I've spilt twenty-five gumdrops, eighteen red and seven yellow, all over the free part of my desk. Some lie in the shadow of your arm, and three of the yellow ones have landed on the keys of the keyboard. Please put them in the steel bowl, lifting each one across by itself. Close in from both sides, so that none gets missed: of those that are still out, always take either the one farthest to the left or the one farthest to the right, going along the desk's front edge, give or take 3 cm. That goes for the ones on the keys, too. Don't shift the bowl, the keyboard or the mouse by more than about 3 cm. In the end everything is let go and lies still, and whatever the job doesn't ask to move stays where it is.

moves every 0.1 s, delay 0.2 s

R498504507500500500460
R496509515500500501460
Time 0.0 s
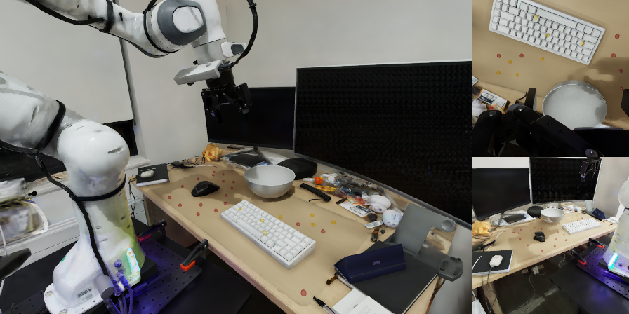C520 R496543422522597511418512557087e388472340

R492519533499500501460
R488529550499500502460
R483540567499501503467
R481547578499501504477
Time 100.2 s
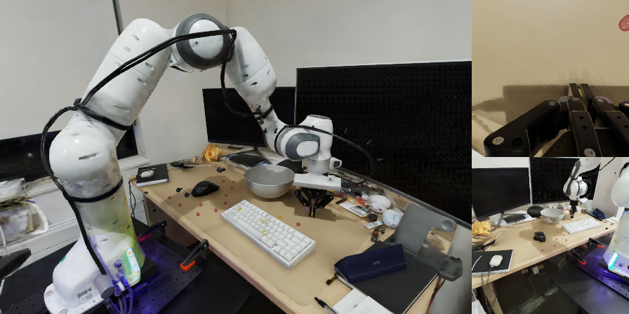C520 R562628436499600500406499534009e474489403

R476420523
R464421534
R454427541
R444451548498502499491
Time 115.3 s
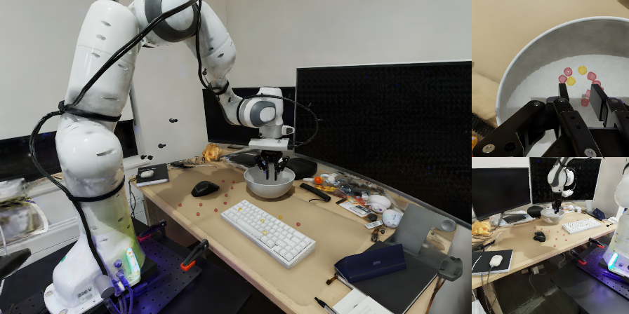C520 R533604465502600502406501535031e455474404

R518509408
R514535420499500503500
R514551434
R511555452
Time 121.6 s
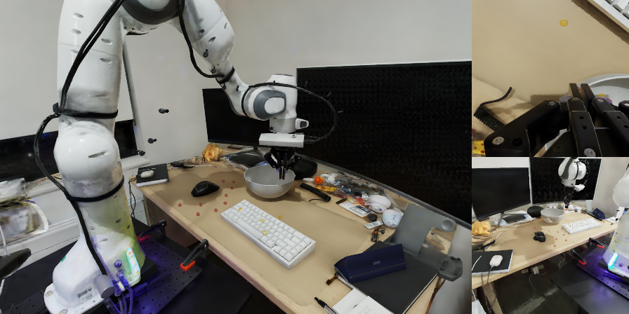C520 R534597455501600504405500532009e451469398

R481557538497503501491
R492559528497503499491
R497556521497502499491
R500543515498502499491
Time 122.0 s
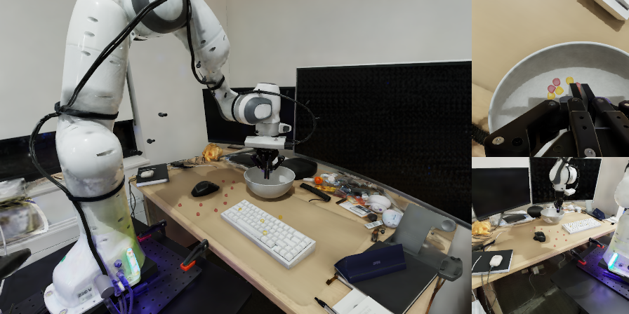C520 R524612469499600502406498533009e454474406

R502531512498502499491
R503517507498502498491
R502507505498502498491
R501502503498502498491
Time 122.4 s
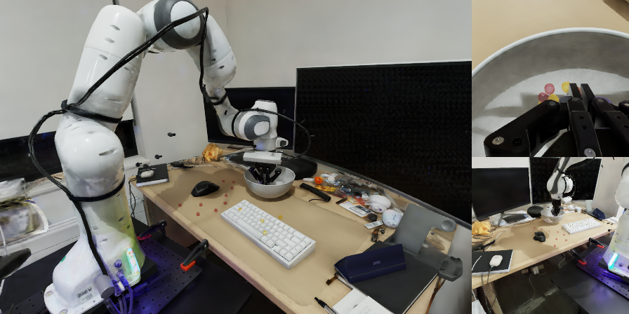C520 R524622471498600502406498533009e458479411

R501500502498502498491
R501500501498502498491
hold
hold
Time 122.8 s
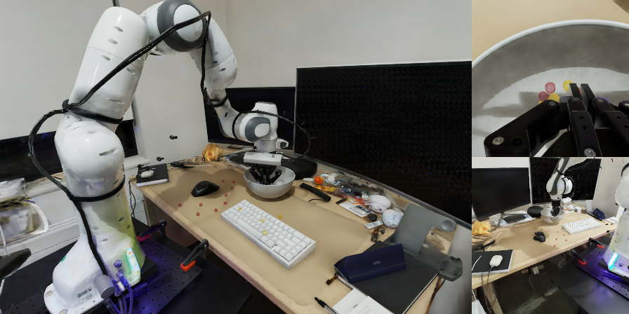C520 R524622472499600502406498534009e459480412

hold
hold
R501501499
R501501499
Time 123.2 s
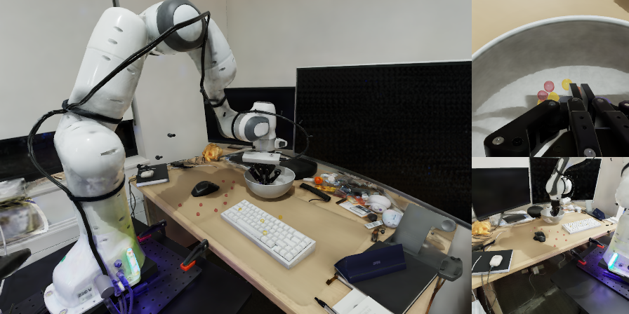C520 R524622472500600500406500535009e458480412

hold
hold
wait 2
R500499500500499500522
R500499500500499500522
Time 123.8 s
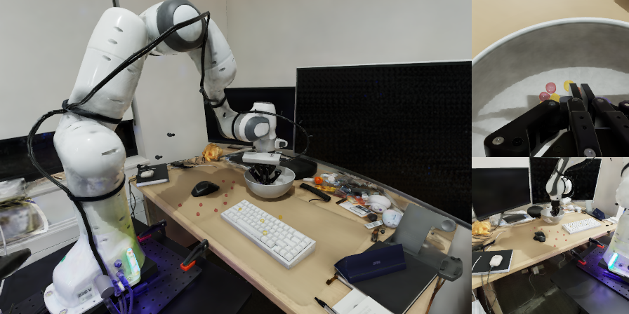C520 R524622472500600500406500535009e458480413

R497492502500500501521
R495484505500500501512
R486465511
R477448515
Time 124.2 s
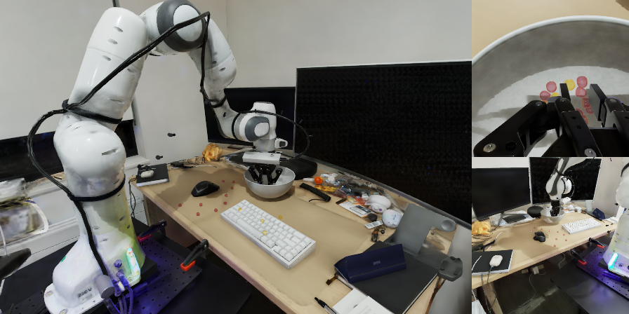C520 R525622473501600500406501535031e457479412

R461433524
R449424532
R435439541
R426457546
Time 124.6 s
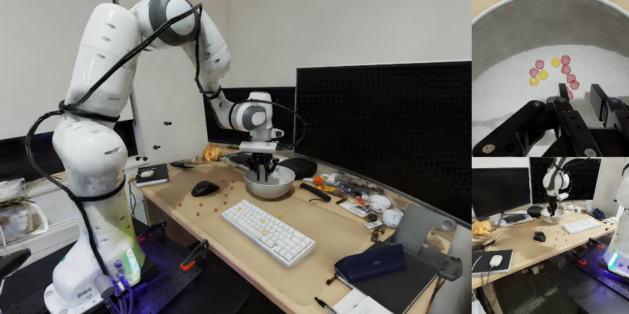C520 R519608481501600501406501534031e452475411

R424491547
R426518545
R436539539
R446552536
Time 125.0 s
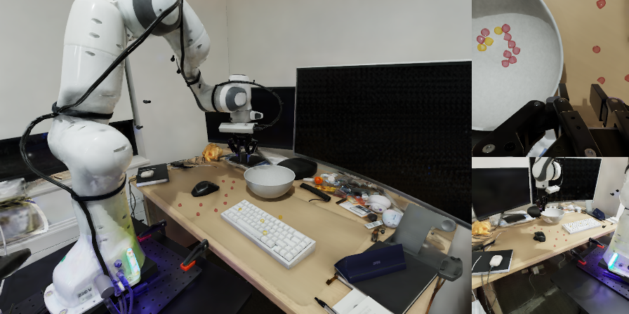C520 R497599498501600502406500534031e443472413

R460553531
R470550527
R481538521
R488527516
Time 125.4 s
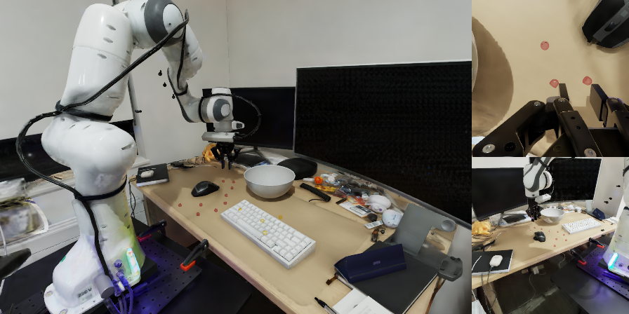C520 R480616508500600500406500534031e443478422

R495514511
R498504506
R500499504
R500497502
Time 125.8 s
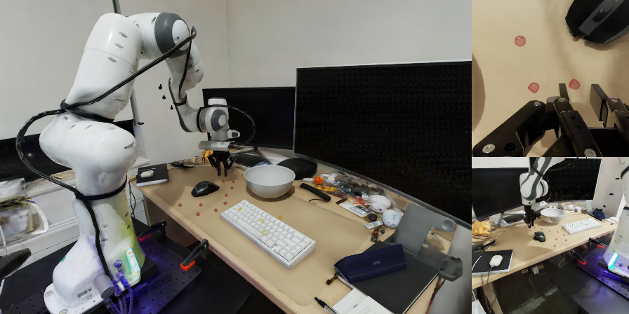C520 R478621511500600500406500534031e444482426

R499498501
R498499499
R498499499
R498499499
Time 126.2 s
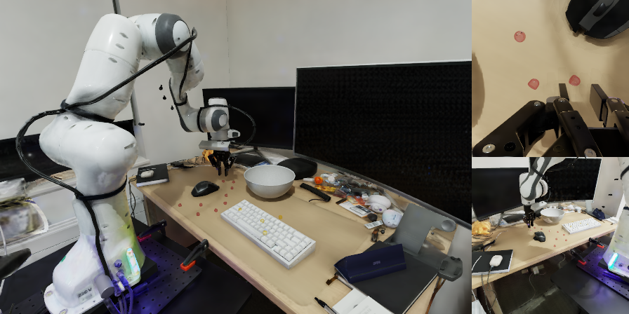C520 R479621512500600500406500535031e444482427

R498499499
hold
R500499498
R501499498
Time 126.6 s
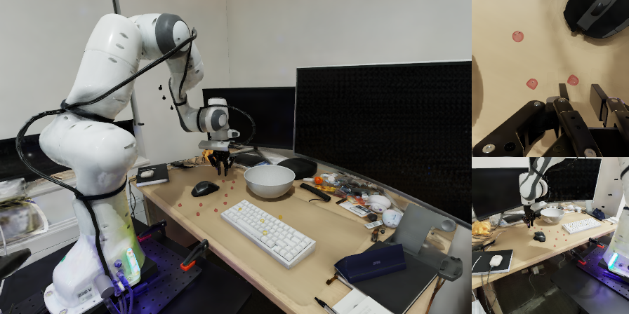C520 R478621512500600500406500535031e444482427

R501499498
R500499498
R500500498
R499500498
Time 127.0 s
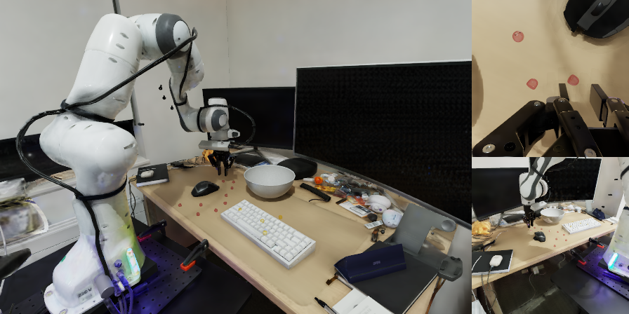C520 R479621512500600500406500535031e444482427

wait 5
R500504501
R501508502
R501516502
R501523503
R502525503
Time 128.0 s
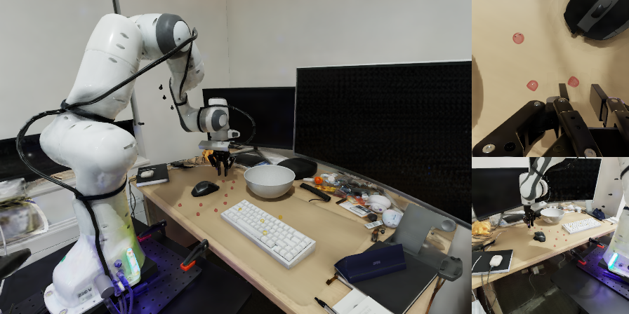C520 R478621511499600499406500535031e445483427

R503525505
R504519507
R504515506503500498500
R505510507503500498500
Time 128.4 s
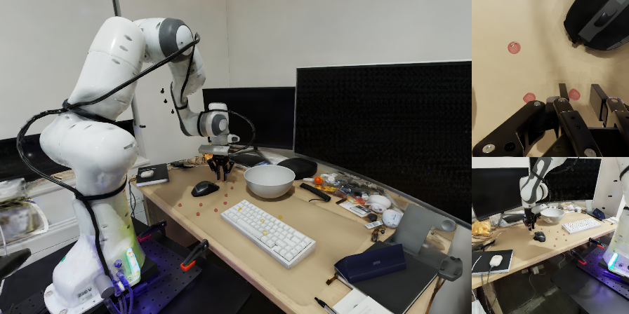C520 R477627510498600498406499534031e445484429

R505507507503501498500
R505505506
R505504506
R505505506
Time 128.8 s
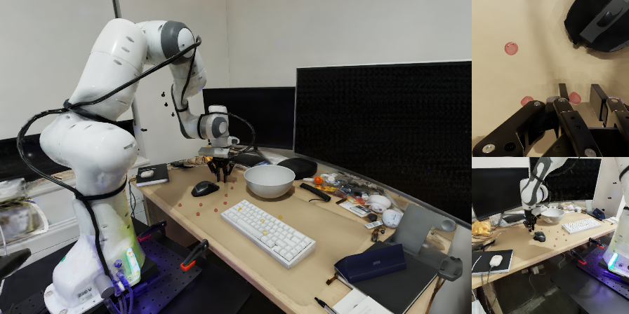C520 R477628510498600498406499534031e446485429

R505505506
R504505504
R503504502
R501502502500500499469
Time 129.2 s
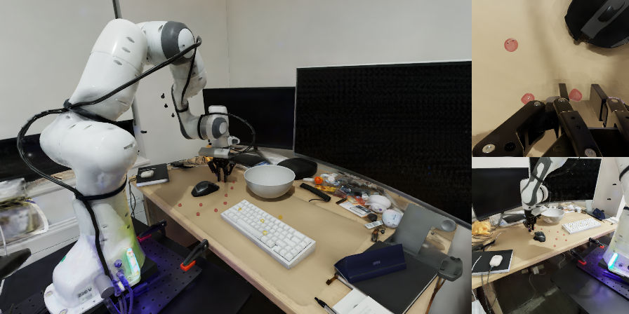C520 R478629511499600500406499535031e446486430

R500501502500499500469
R499499502500499500473
R498497500499499500483
R498497500499499500491
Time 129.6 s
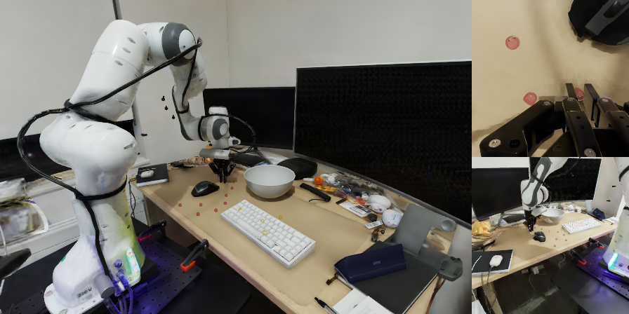C520 R478630511500600501406500535009e446486430

R498497500499500500491
R498497500499500500491
R498497500
R498497500
R498497500
R498498500
R499498499
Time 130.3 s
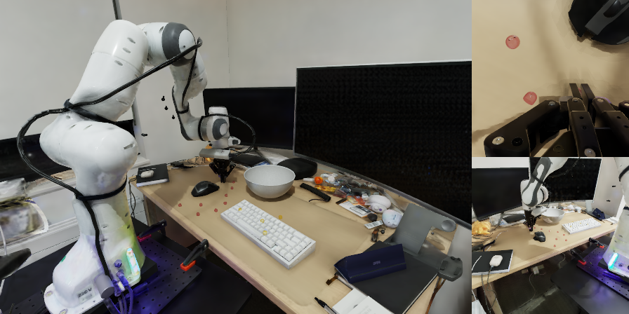C520 R478629512500600501406500535009e446486430

R499498498
R500498498
R500498498
R500498498
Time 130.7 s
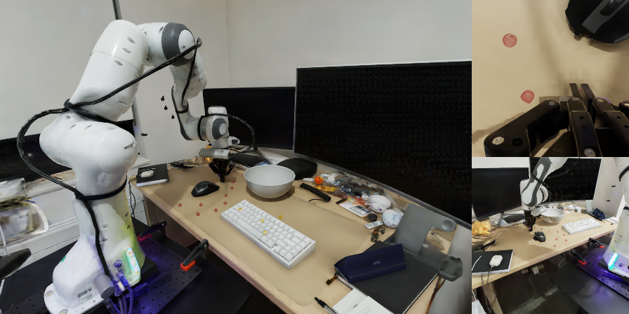C520 R478629512500600500406500535009e446486430

R500499498
hold
hold
hold
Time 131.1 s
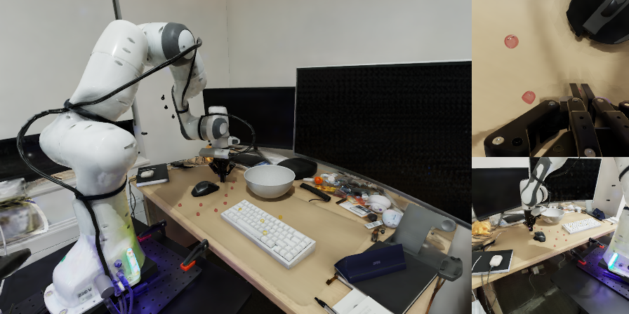C520 R478629512500600500406500535009e446486430

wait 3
R500491499
R501484498
R506466495
R510451491
R521436482
R530427474
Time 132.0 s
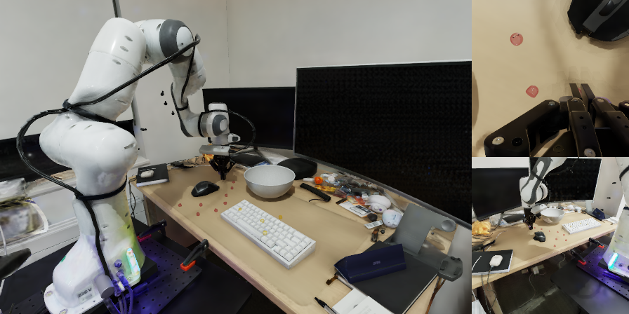C520 R480623512501600499406501535009e445483427

R542431463
R550439455502498503491
R558460449502498503491
R563479447502498503491
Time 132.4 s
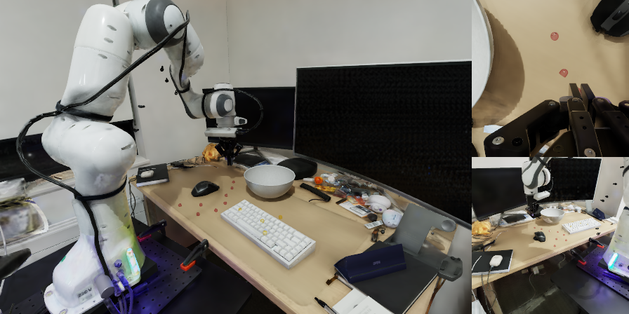C520 R492601505502600498407503536009e443475417

R562508449502498503491
R560530453502498503491
R548551464502498503491
R540565477503497502491
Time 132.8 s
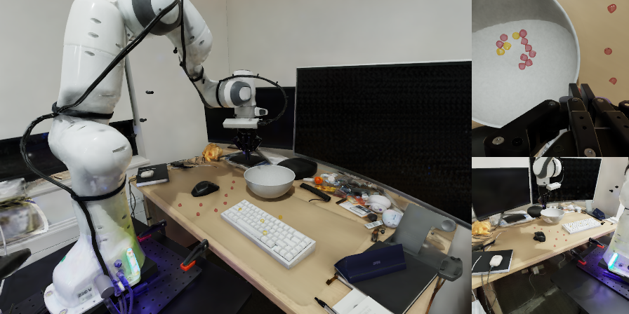C520 R513596487501600497407502537009e446472410

R527568491504497501491
R519566499504497501491
R513552505504498501491
R511540507504498500491
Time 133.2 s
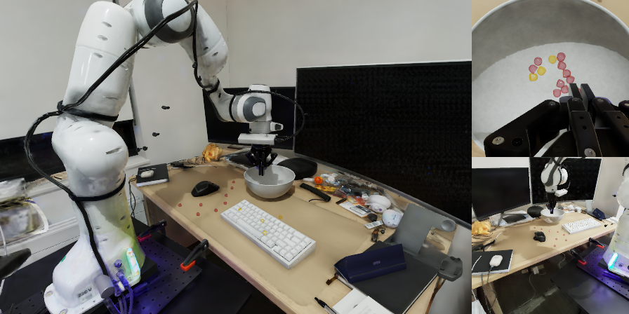C520 R522612478500600496407501536009e453477412

R511524509504498500491
R510514509505498500491
R509508509504498500491
R509506509504499500491
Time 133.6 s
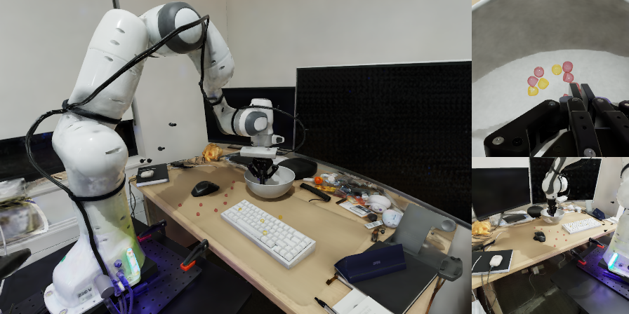C520 R522620478500600496407501536009e457481415

R508507508504499500491
R507508507504499500491
R506508506504499500491
R504507505
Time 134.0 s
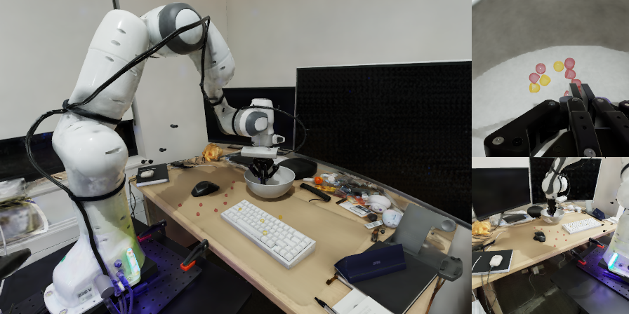C520 R524620479500600498406501535009e458482416

R502504504
R499501504
R498499503
R498498501
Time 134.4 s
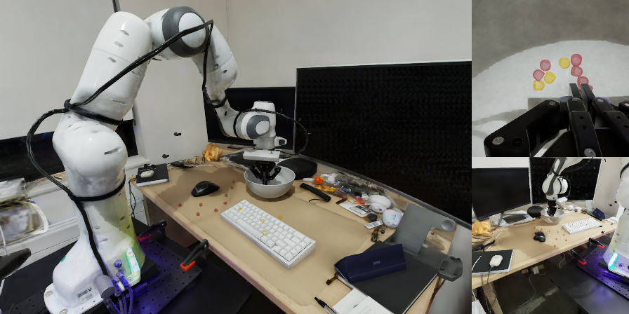C520 R525622480500600500406500535009e459483416

R499498500
R499498499
R499498498
R499499498
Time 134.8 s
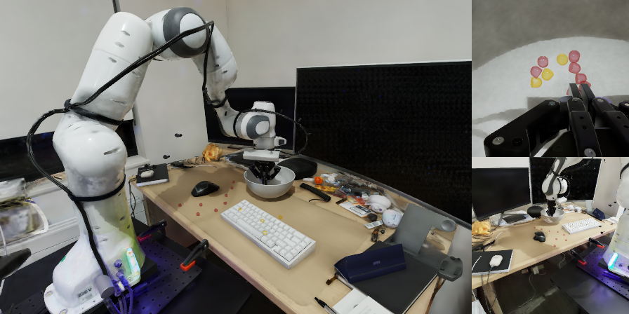C520 R525622480500600501406500535009e459483416

R499499498
R499499499
R499499499
R499499499
R499499499
R499498499499500500522
R499498499499500500522
R498491495499500500521
R498484491499500500512
R496468480
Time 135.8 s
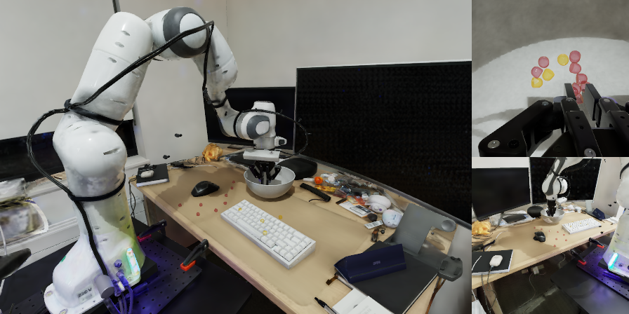C520 R525622481500600501406500535028e459482415

R493454469
R490441451
R487432437
R483439421
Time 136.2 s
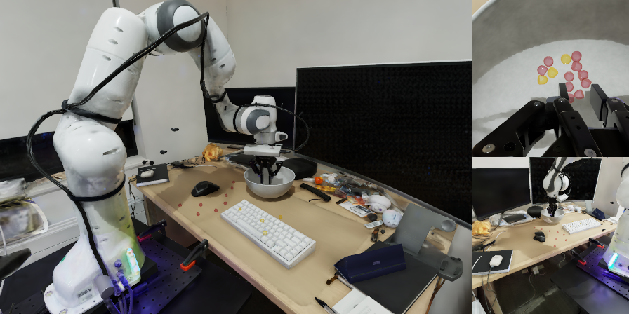C520 R526613476501600501406501535031e455477410

R480450410
R477473403
R475492400
R475512403
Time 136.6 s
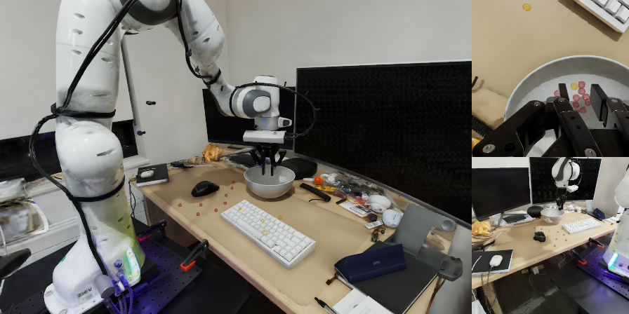C520 R524597450501600500406501535031e444466395

R479525408
R482532418
R485534426
R488530439
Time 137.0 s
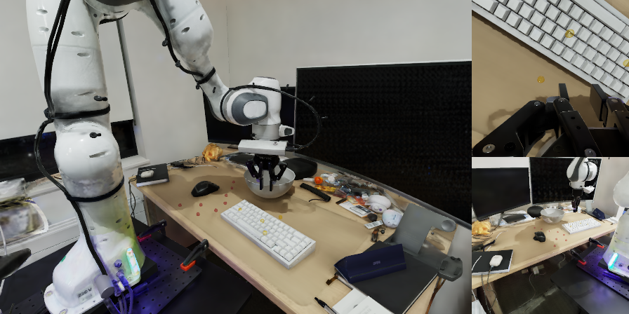C520 R519604422499600499406499535031e439462387

R491524449
R495517464
R498512474
R501507485
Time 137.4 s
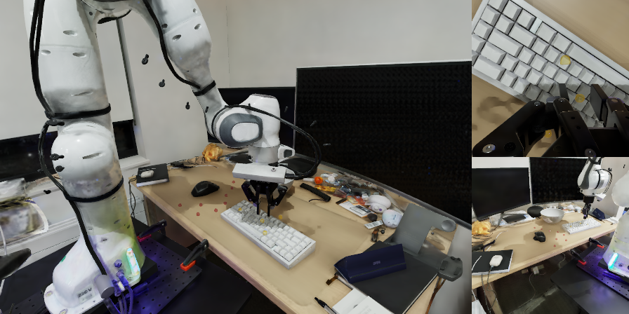C520 R515611408499600499406499535031e439462384

R503504492
R505503497
R505502498
R505502498
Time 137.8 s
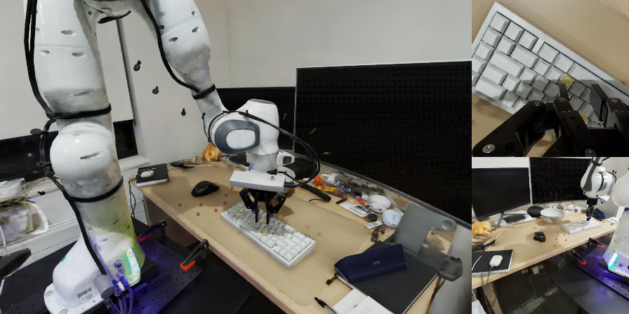C520 R515612404499600499406499535031e440462383

R504502498
R503502499
R502501500
hold
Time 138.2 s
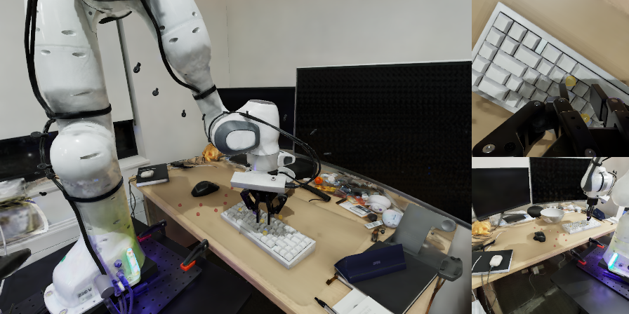C520 R516613404500600500406500535031e440462383

hold
R501500502
R501499502
hold
hold
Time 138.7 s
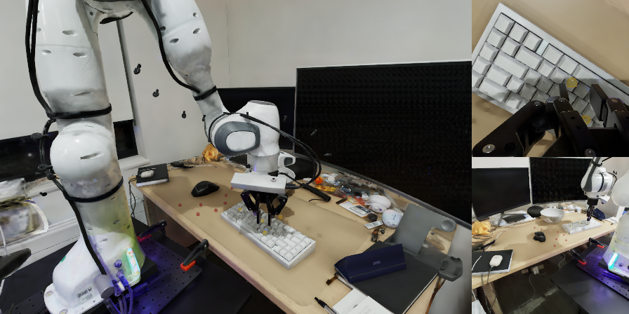C520 R516613404500600500406500535031e440462383

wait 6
R500505500
R502510501
R502517501
R504522501
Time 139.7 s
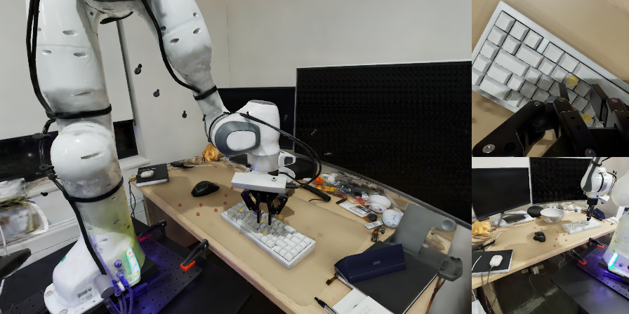C520 R516614404500600500406500535031e442463384

R503524501
R502522501
R501517501
R499512502
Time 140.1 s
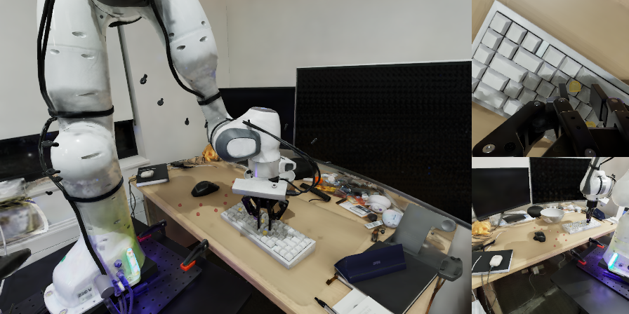C520 R516620403499600500407500535031e446464386

R499506503
R499503504
R500501504
R500500504
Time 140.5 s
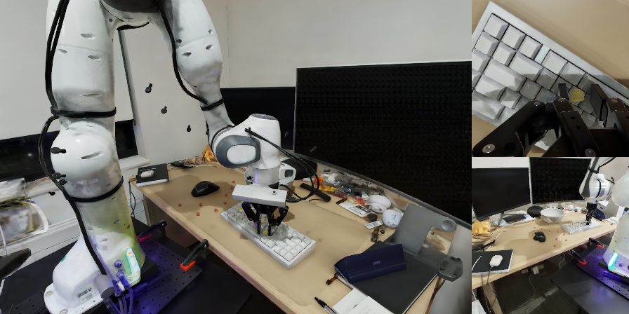C520 R516622403499600499406500535031e448466388

R500500503
R500500503
R500500503
hold
R499501499501500500469
R499501498501500500469
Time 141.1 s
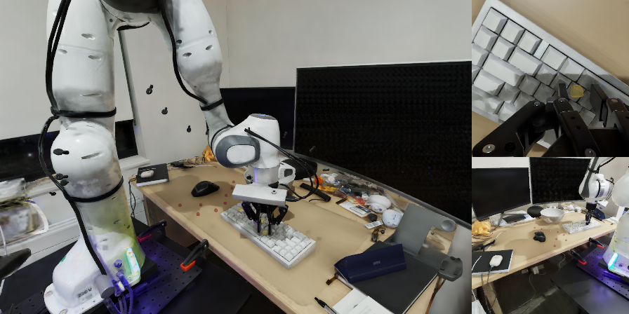C520 R516622405500600500406500535029e449466388

R499501497500500500473
R499501497500500500483
R499500498500500500491
R499500499500500500493
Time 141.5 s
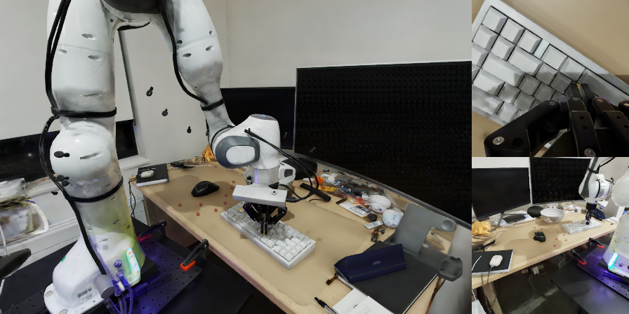C520 R516622404500600500406500535007e449466388

R499500500500500500493
R499500500500500500493
hold
R499491502
R499482503
R501465516
R502448529
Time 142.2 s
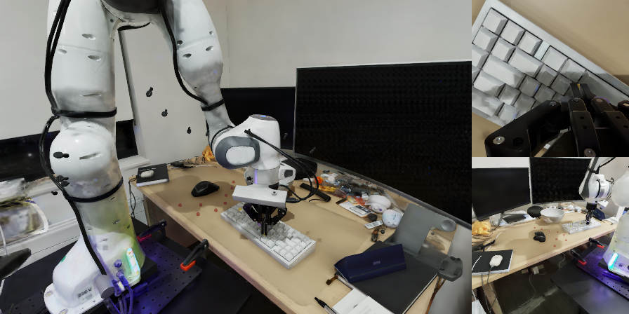C520 R517621404501600501406500534007e447465387

R503437551
R504432568
R505440581
R506450587
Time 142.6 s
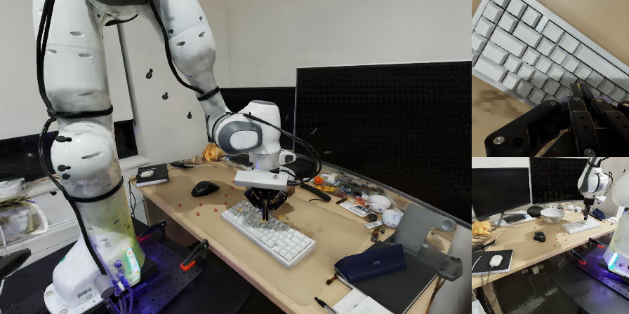C520 R518609415501600502406500533007e441463386

R508467590498502502493
R511481591497502502493
R514505590496502503493
R516524590496502503493
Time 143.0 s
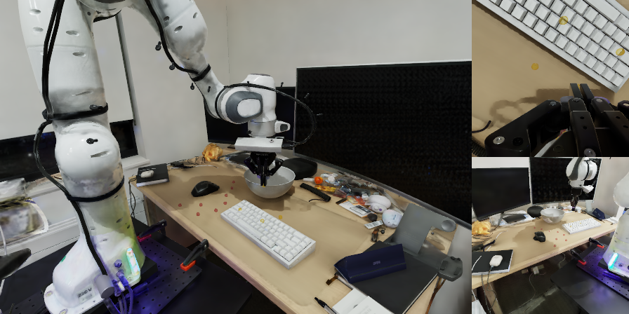C520 R519595443502600504405501533007e438462389

R516547578496503503493
R516563566495503503493
R515567547496503502493
R516565534496502500493
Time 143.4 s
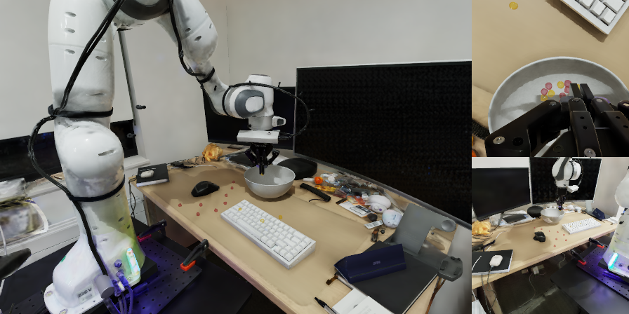C520 R520602466500600503405499533007e447469401

R514551522497502499493
R511537515497502499493
R509520510498502498493
R507508507498502498493
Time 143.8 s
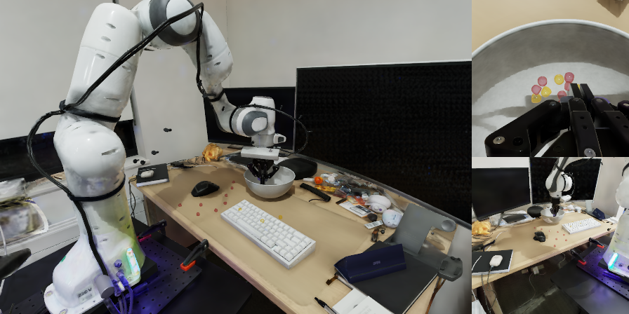C520 R522620474498600502406498533007e456478411

R506501505498502498493
R504499504498502498493
R504499503497501499493
R503500503497501499493
